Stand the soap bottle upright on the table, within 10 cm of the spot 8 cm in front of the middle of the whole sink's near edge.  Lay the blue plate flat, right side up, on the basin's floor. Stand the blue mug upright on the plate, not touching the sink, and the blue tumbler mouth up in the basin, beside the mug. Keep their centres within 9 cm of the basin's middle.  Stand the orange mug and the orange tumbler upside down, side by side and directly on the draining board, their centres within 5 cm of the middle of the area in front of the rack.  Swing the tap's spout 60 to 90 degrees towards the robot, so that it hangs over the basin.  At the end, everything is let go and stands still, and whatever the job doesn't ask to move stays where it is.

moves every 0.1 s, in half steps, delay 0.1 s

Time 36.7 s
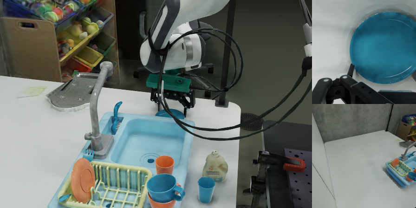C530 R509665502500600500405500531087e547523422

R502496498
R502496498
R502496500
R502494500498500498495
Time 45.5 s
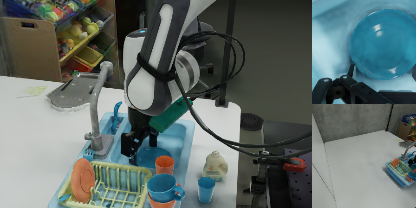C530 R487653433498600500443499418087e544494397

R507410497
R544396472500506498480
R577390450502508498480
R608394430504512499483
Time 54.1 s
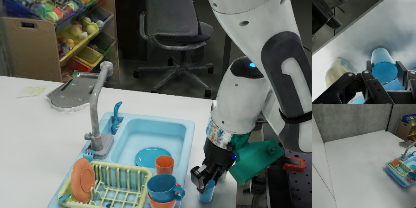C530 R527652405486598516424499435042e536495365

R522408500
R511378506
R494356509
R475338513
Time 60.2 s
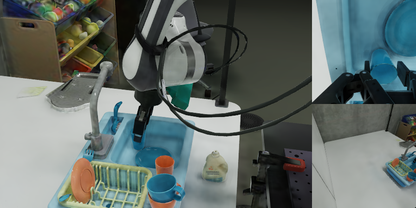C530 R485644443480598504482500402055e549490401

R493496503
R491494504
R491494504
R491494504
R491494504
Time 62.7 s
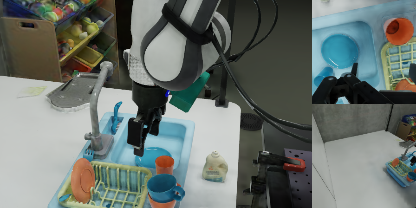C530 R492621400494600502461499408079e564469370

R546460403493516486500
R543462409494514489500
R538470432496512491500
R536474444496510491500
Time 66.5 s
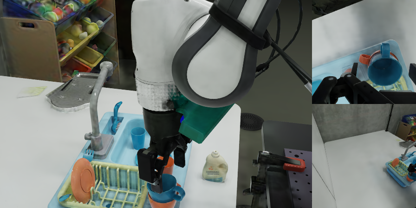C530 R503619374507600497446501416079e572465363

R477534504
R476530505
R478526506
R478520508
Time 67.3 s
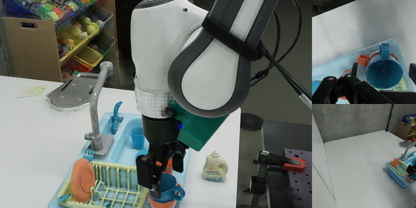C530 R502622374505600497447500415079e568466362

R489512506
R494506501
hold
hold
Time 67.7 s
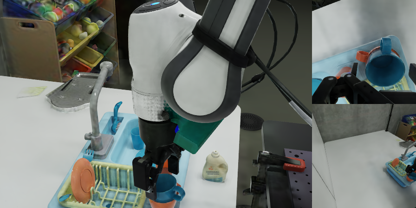C530 R500624374505600498447500415079e566467362

R500496498
R502496500
R502496500
R502496498
R502496498
R502496500
R502496498
R502496498
R502496498
R502496498
R504496501
R504498501
R506498501
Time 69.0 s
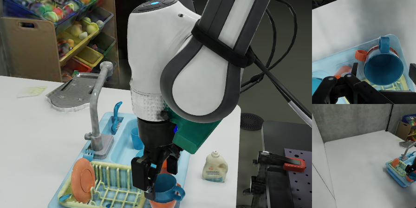C530 R500624374504600497447500415079e566467362

R506500501
R506500501
R504500501
hold
hold
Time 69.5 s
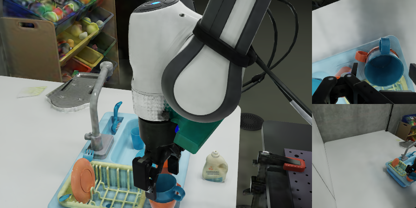C530 R500624374504600497447500415079e567467362

hold
hold
R500500500500500500460
R500500500500500500460
R500500500500500500460
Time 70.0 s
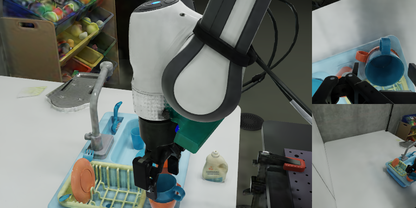C530 R500624374504600497447500415067e567467362

R500500500500500500460
R500500500500500500460
R500500500500500500460
R500500500500500500460
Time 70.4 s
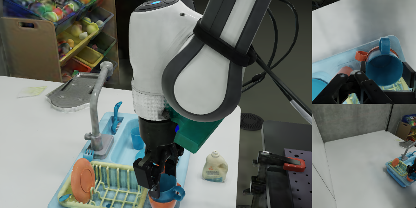C530 R500624374504600497447500415058e567467362

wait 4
R498480500
R498460502
R494436517
R496418530
R498422553
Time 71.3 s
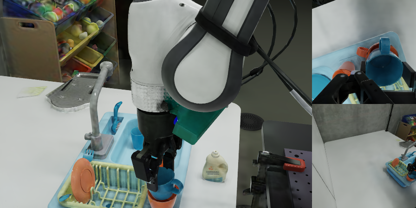C530 R499618377503600497448499415058e571465364

R496432569502502500490
R496446581
R498464563
R496480571505498503490
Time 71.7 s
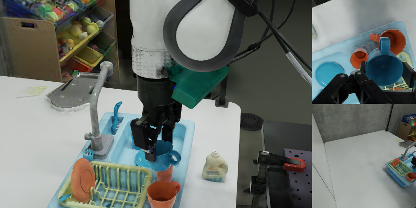C530 R499609387501600497446498416058e578462369

R491492578509496506490
R487498593511496508490
R486502581511496508490
R483510584510496510490
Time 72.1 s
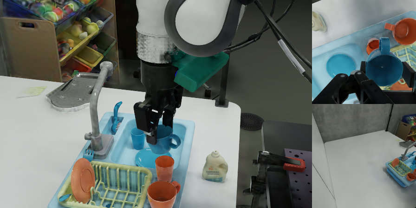C530 R499607397498600499446498416058e580462371

R482520588512494511490
R480530600514496513490
R484530580511496508490
R485546575511498506490
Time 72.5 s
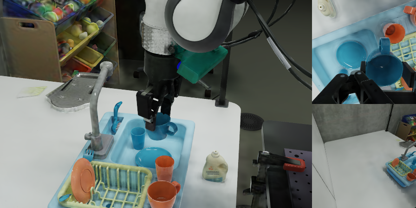C530 R498608409492600502448498415058e577463373

R480560571509498506490
R475574575509498506490
R476566560507496504490
R475580554508496502490
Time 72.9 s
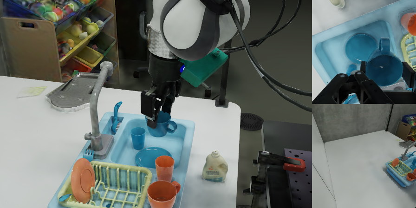C530 R498615418488599505448498415058e570466374

R474590546506496501490
R473602544
R476588536
R477586534
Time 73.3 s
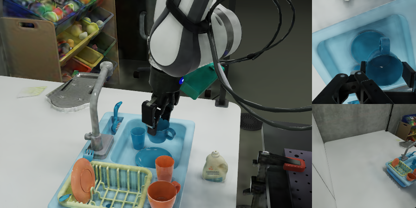C530 R498625423488599506448499414058e561471378

R474580529
R473574525
R475570524
R476556518
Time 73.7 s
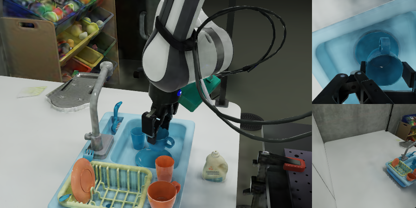C530 R497633427488599507449500414058e554477383

R477550512
R478544506
R479542504
R481542502
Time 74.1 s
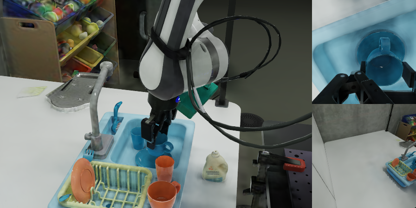C530 R497637428489599507449500414058e551481386

R483540505
R483540503
R483540503
R483534503
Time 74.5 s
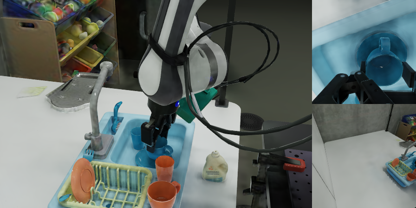C530 R497640428489599507449500414058e550482387

R483530503
R481524502
R482522500
R482520500
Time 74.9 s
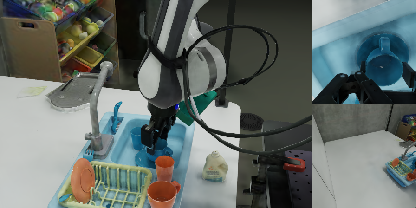C530 R496641428489599507449500414058e549484388

R484520499
R488518500
R491514502
R495508503
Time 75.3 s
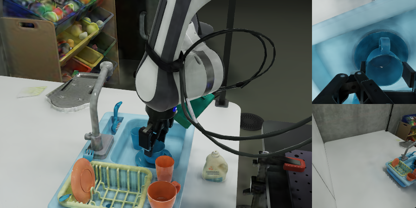C530 R495644428488599507449500414058e548485389

hold
hold
hold
hold
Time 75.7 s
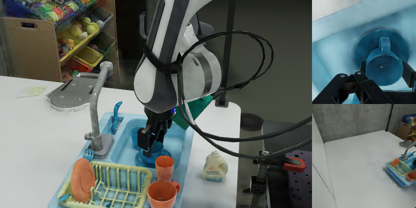C530 R494644429487599507449500414058e547486389

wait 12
R502500498500500500516
R502500498500500500516
R502500498500500500516
R502500498500500500510
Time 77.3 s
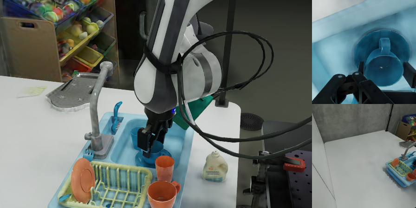C530 R495644428488599507449500414072e547486389

R498496500
R496494499
R496494499
R496494501
R496494501
R498494502
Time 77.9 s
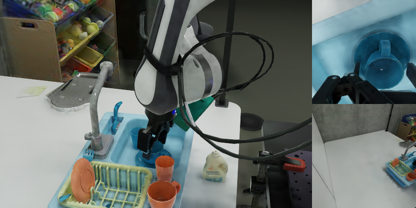C530 R495645428488599507449500414073e547486389

R498494500
R498494500
R499486496500508500500
R501478494500516500500
R503460486500530500500
R508446479502544498500
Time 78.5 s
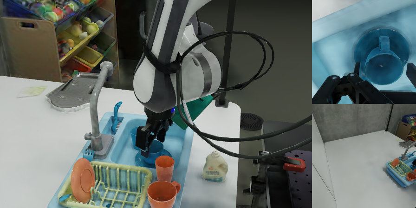C530 R493642429487599509445500417073e547485386

R510434471500552498500
R511428464500556498500
R514426460498560498500
R518428461498560498500
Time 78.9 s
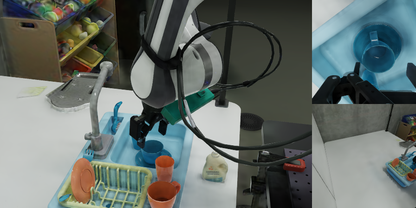C530 R493633427489598514426501433073e549480375

R520436459498562498500
R521442457498562498500
R522450453500560498488
R522456451500560498488
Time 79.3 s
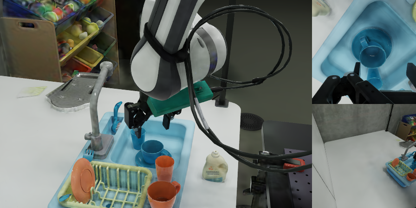C530 R494624422492598517409500458071e554476361

R523464445501560496491
R522470443501560496500
R520476439503560496500
R520480439503560496500
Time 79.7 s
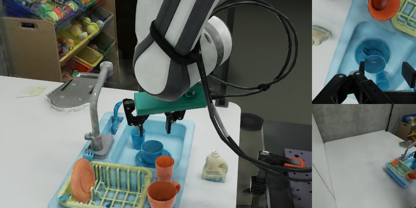C530 R496620413497598518401500486061e559474350

R520486439505560497500
R520490441507560495500
R517492446509558496500
R513494454509554496500
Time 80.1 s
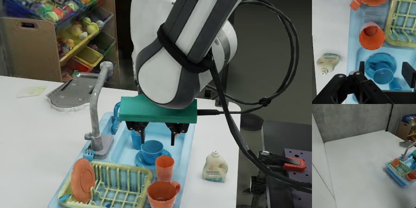C530 R498619402502598518401500514061e563474342

R511494465509546496500e515516444
R509492473509538498500e511514453
R506490481507534497500
R505490485507528497500
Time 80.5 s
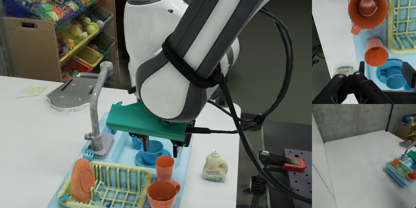C530 R500619395506598519405500532061e565475336

R503490486505526497500
R500490488505524497500
R499490494505518497500
R497490493505518497500
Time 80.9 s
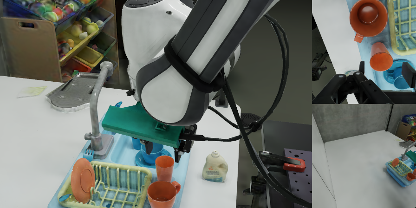C530 R501619393509598519409500541061e566475334

R496490491504518499500
R493488493504516499500
R493488496506512499500
R492488500505508497500
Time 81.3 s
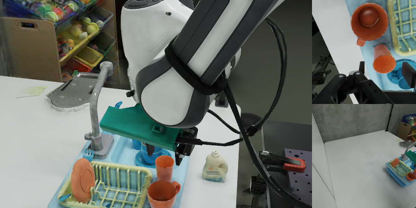C530 R502619391509598518411500545061e567475332

R493490503505508497500
R493490505505506497500
R491490504505506497500
R491490502504504499500
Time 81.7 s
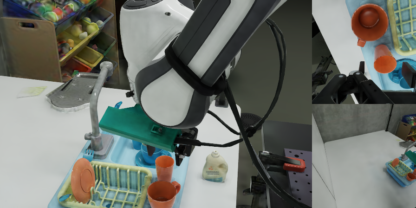C530 R502618391510598519412500547061e567476331

R493494503
R498496502
hold
hold
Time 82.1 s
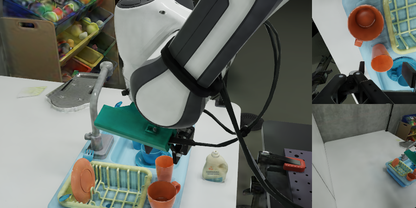C530 R501618391511597520412499548061e567477330

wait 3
R500512502
R499524506
R500538508
R500546510
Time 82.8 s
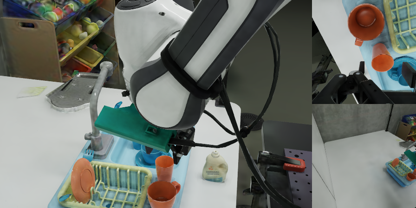C530 R502619391512597520412501548061e566478329

R495540513
R491538515
R489534514
R489532512501496504500
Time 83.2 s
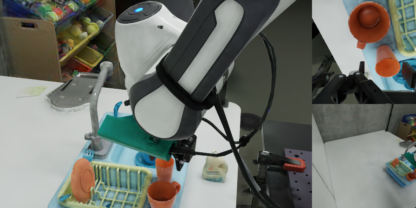C530 R503624392513597520413502550061e563480330

R489530512501496504500
R490524510501496504500
R490524510501494506500
R490524510499494506500
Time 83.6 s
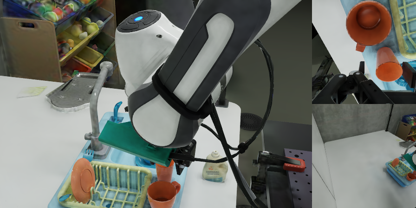C530 R503626393514597520414502550061e560481329

R490526510499494506500
R489522512499494506500
R490516510501494504500
R488512508501496504500
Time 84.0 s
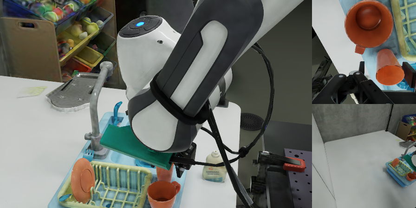C530 R503629393513597520413502550061e559482330

R489510506501496504500
R489510506499496506500
R491510506499496506500
R493508507
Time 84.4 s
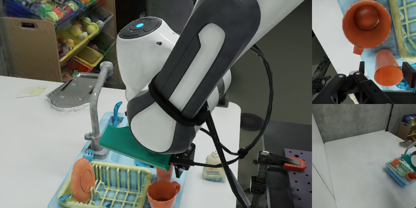C530 R502629393512597520413501549061e558483330

R497504505
hold
hold
hold
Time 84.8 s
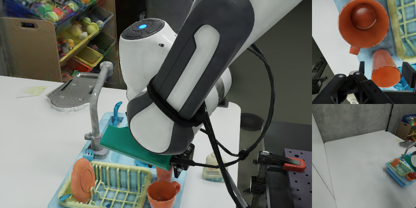C530 R502630394511597520412500548061e557483331

hold
hold
hold
R502500498500500500460
R502500498500500500460
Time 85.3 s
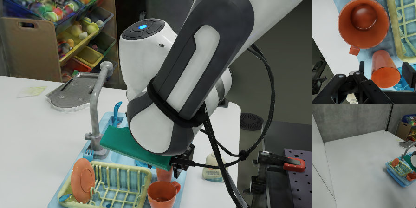C530 R502630394511597520412500548059e557483331

R500500498500500500460
R500498498500500500460
R502498498500500500460
R502500498500500500460
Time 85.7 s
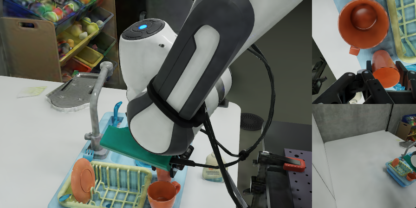C530 R501630394511597520412500548041e557483331

R502500498500500500460
R502500498
R502500498
R502500498
R502500498
R502486498496500501490
R502474498493500503490
R502472498480500510490
R505474497468500516490
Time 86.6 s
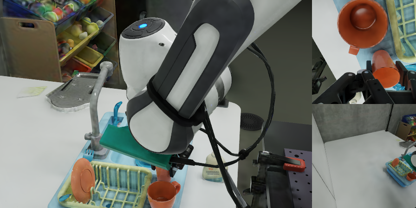C530 R501629394510598519412499548041e557482334

R507476493457500522490
R506478491450500527490
R502476488445500528490
R501474486445500530490
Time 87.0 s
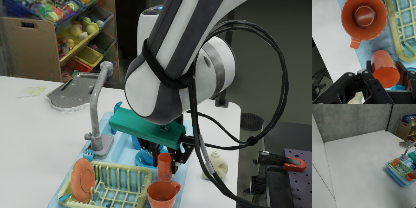C530 R502629395500600499412500548041e558476346

R499472484445500530490
R500474478445500530490
R499478475445498528490
R499482475445498528490
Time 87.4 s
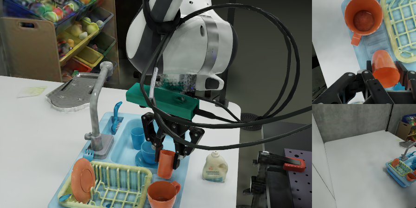C530 R503626396485596475413499549041e559472361

R498488477445498528490
R493492482447498528490
R490498488447498528490
R491506492450498527490
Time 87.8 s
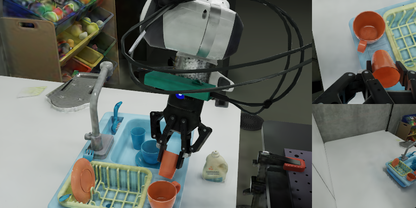C530 R504624393472583452413499549041e558472370

R493516495450498525490
R495522497451498523490
R496526497451498521490e427582581
R498526498449496520490e429592590
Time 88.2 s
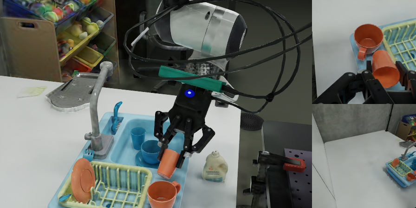C530 R503625392461565434413497549041e552478380

R498524498451496521490
R498522500453496519490
R500526498465496511490
R499530496475496505490
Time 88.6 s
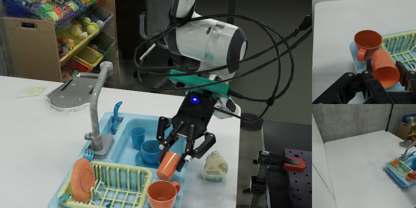C530 R503627393455545423413497550041e546488390

R500528492482496500490
R498524489486496499490
R498516491488496498490
R501514494490498498490
